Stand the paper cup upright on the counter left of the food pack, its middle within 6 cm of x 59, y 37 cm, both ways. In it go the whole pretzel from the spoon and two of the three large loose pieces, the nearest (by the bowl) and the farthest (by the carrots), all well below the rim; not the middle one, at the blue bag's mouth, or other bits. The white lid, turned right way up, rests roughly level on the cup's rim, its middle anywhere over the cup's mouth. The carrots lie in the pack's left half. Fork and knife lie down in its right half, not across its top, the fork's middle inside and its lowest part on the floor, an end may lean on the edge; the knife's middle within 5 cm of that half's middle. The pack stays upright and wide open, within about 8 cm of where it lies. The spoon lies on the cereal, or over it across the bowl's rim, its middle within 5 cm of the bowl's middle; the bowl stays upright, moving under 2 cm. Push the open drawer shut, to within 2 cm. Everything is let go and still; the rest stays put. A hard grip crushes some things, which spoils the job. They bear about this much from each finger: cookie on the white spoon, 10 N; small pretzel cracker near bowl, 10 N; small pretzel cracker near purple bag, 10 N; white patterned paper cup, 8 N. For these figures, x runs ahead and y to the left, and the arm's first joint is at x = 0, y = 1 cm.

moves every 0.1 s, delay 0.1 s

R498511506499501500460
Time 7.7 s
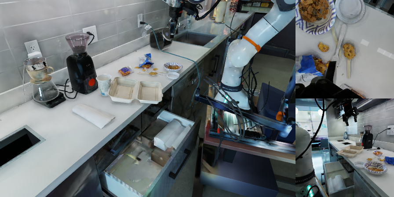C534 R534579535498597524480523405085e653518496

R497523512497503500460
R493544523495505501460
R490560533493508501460
R489572540492510501464
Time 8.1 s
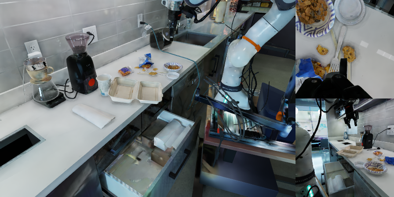C534 R534586539499598521478520405057e651517497

R488578542491511501474
R487580542490512501484
R486579541490512501493
R486575540490511501500
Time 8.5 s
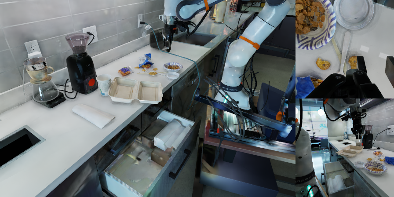C534 R531609551500599513469513406026e640514502

R486570538491510501500
R487560534492508501500
R488552530493506501500
R489539525495505502500
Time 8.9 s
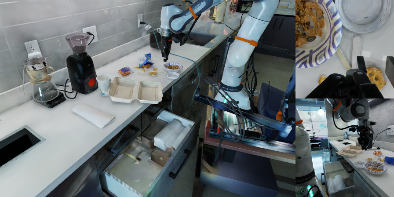C534 R529630561501600504459505409026e625513510

R488528521496503502500
R489516516497502502500
R491508512
R492502509
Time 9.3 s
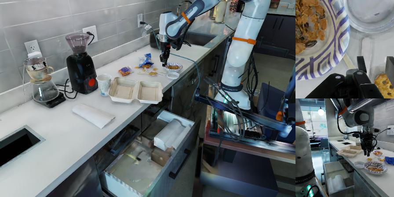C534 R528640565501600500455501410026e616513515

R493499507
R494497506
R495497506
R495497506
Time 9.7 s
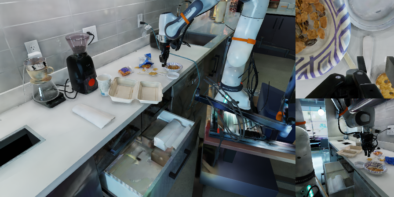C534 R527641566501600500455501411026e615514516

R496498505
R498499504
R499501502
hold
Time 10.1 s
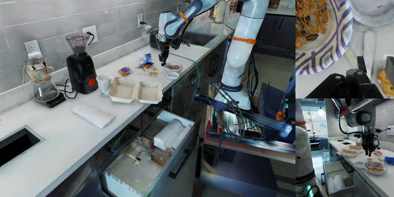C534 R526640567500600500455500411026e615514516

hold
hold
hold
hold
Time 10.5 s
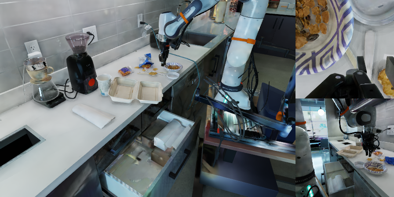C534 R526641568500600500455500411026e614514516

hold
R499502499
R499505499
R499508499
R499510498
R500512497
R500512497
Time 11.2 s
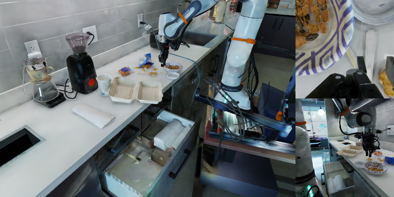C534 R526643568500600500455500411026e613514517

R500512496
R500512496
R501511496
R501511495
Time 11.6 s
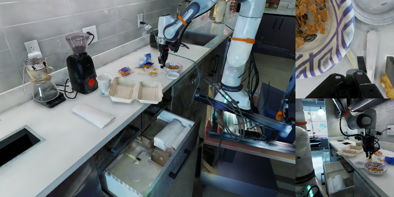C534 R525645568500600500455500411026e611515518

R501511495
R501512495
R502512494
R502513494
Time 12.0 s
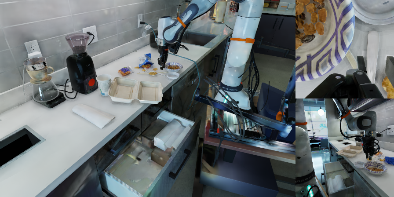C534 R525648568500600500455500411026e609515519

R502512494
R502512494
R502510494
R503510494
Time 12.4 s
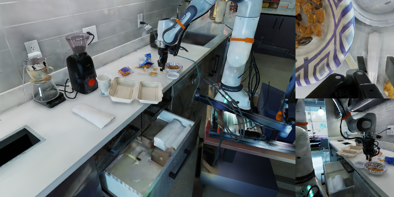C534 R524651568500600500455500411026e607516519

R503510494
R503510494
R503510494
R503511494
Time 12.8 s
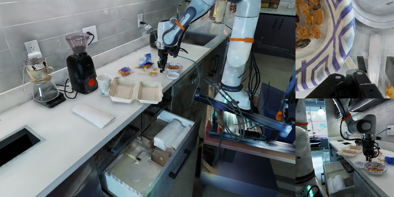C534 R524653568500600500455500411026e605516520

R503510495
R503509495
R503508495
R503507495
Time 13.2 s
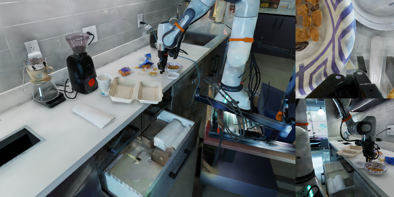C534 R524656568500600500455500411026e603517521

R503507495
R503507494
R503507494
R503507494
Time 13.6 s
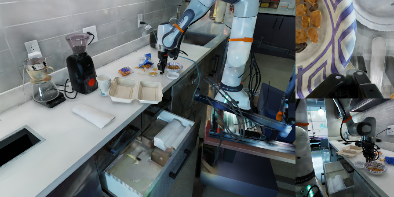C534 R524657568500600500455500411026e602517522

R503507494
R503507494
R503507494
R500500500
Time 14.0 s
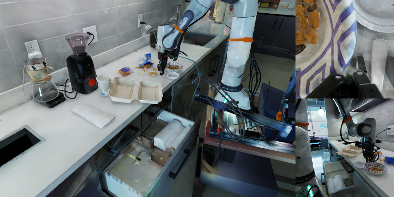C534 R524659568500600500455500411026e602518522

hold
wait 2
R500500500500500500474
R500500500500500500474
R500500500500500500477
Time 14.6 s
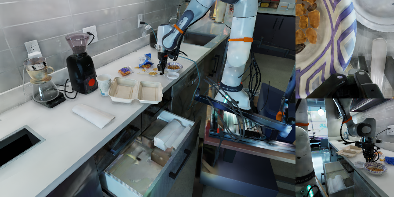C534 R524659568500600500455500411019e602518522

R501501500500500500485
R501501500500500500485
R501501500500500500485
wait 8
R501487500
R501473500
R499454492500501500490
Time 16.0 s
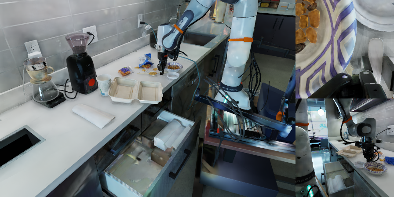C534 R524658568499600500455500411015e602517522

R498436484500502499490
R493440459500513499490
R487451435500524499490
R484469417500531498490
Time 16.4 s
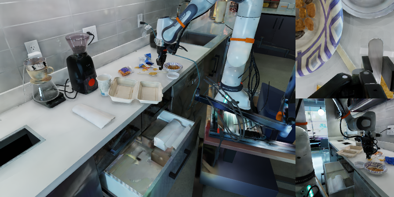C534 R521646564498600499450498413015e608515518

R485484408500533497490
R487493408500534497490
R488495412500534497490
R488494415500535497490
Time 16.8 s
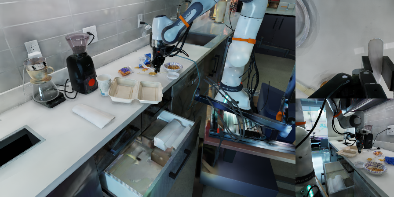C534 R512641538498600499426498433015e612514512

R487493416500535498490
R485493416500535498490
R481493416500535498490
R479495418500534497490
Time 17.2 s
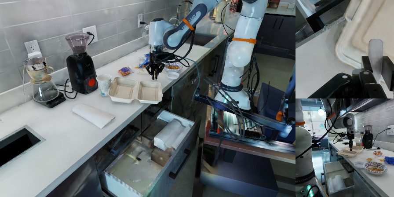C534 R507641512497600499408497461015e610514508

R478498421500534497490
R481508434500529496490
R483517445501524496490
R489527467502516496490
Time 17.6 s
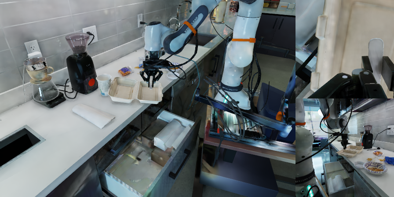C534 R501641488497600498401497491015e605515506

R492534484502510497490
R493532494502506498490
R494528499502504499490
R495521499503503500490
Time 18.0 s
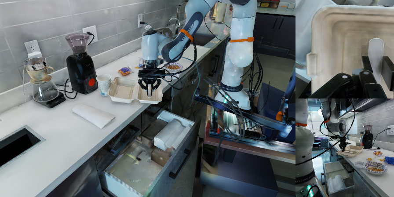C534 R500651482500600497400500500015e596518506

R495516500503502500490
R496508499503501501514
R496502499502501501509
R496499499502501501509
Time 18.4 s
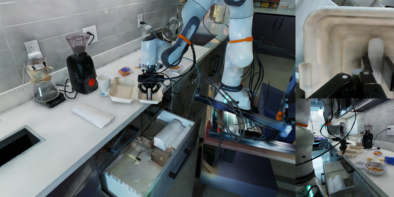C534 R500657482500600498400500501019e592520507

R497498500503502500500
R498498500503502500500
R498498500503501500500
R499498499
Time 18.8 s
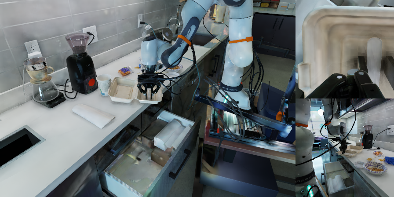C534 R499657482499600498400499501023e591520507

R500498499
hold
hold
R502499501
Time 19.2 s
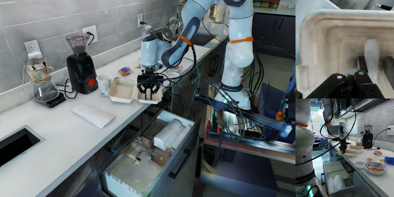C534 R498656482499600500400499502023e591521506

R502500501
hold
hold
hold
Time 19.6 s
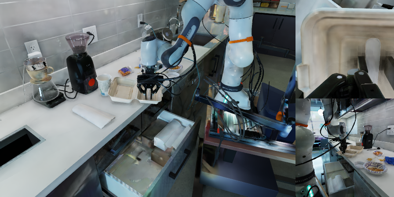C534 R499656482500600500400500502023e591520506

hold
R500485500
R500470500
R504461517499492500505
R511455534499483501505
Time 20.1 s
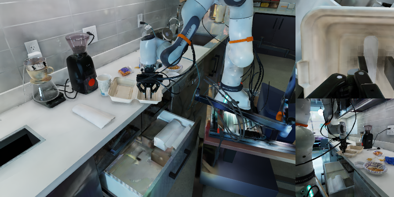C534 R498654483500600501400500501024e593520507

R519465558498471501500
R526477578499463501500
R532489588499458500500
R536496590498455500500
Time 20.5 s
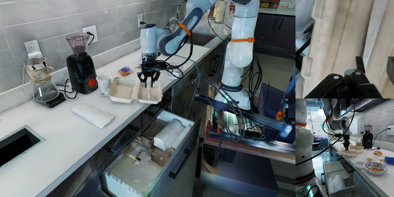C534 R500644499500600501404500474029e601517508

R536497587498454500500
R534496585498454501500
R532496583498454502500
R531495581498454502500
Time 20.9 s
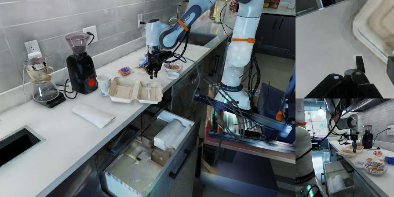C534 R508644528502600501425502434029e606515511

R530496581498453502500
R529496580498453502500
R526497575498456502500
R522496569498458502500
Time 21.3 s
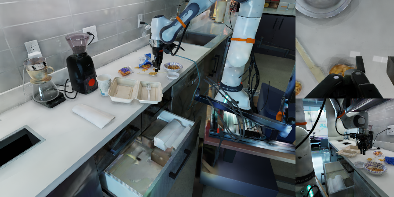C534 R516643554502600501463502407029e608515515

R515497555498465502500
R509499543498470502500
R504504528498480502500
R501507518498488502500
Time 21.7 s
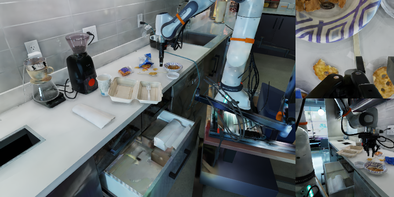C534 R522642572501600501496502400029e609515519

R498507509498494502500
R497505504498497502500
R496502503498498502500
R496500502499498503500
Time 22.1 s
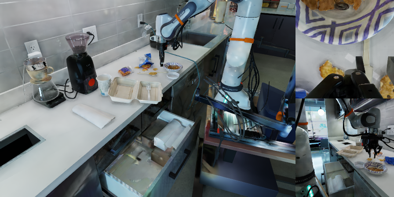C534 R523644575503600501502501400029e607516520

R497500502499498503500
R497500502499499503500
R497500502
R498500502
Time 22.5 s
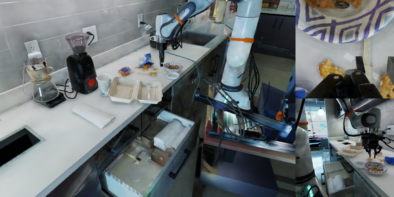C534 R523644575502600500503500400029e607516520

R497500501
R498501500
hold
hold
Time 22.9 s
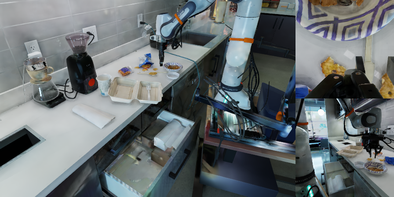C534 R522644576500600500503500400029e607516520

R501501499
R502501499
R502501499
R502501499
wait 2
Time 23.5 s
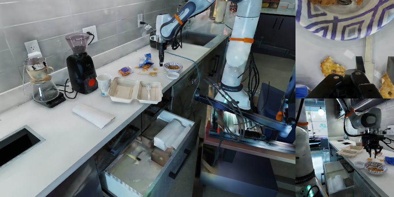C534 R522644575500600500504500400029e607516520

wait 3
R500502500
R500505500
R500508500
R500510500
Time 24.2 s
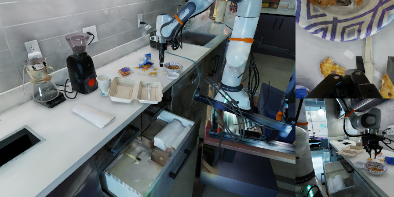C534 R522645575500600500504500400029e607516520

R500511500
R499512500500499499500
R499512501
R499512501
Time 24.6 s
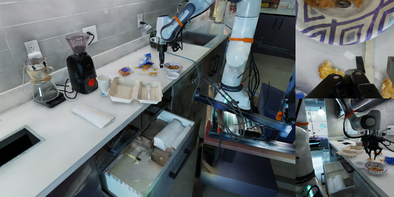C534 R523647575500600500504500400029e606516521

R499511501
R499511501
R499511501
R499511501
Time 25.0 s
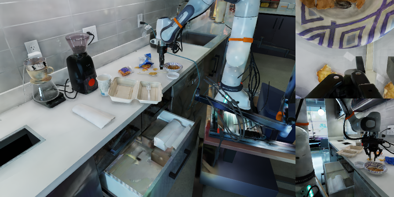C534 R523650575500600500504500400029e604517522

R499512501
R499512501
R499510500
R499510500
